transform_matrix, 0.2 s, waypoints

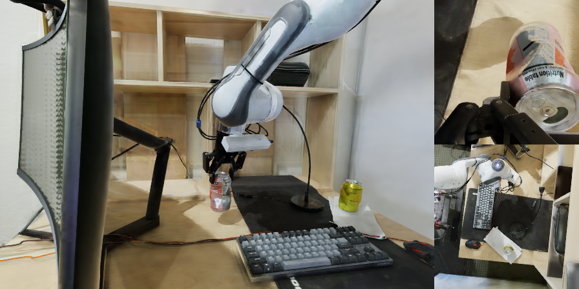R 658 266 155, 25 8 -97, -30 95 0, 65. Camera 18 385 363, 98 -16 -14, -16 -99 2
matrix: -0.922 -0.297 0.249 0.658 -0.287 0.955 0.077 0.266 -0.260 -0.001 -0.965 0.155; gripper: 0.065

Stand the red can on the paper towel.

matrix: -0.923 -0.290 0.252 0.658 -0.282 0.957 0.071 0.266 -0.262 -0.006 -0.965 0.153; gripper: 0.064
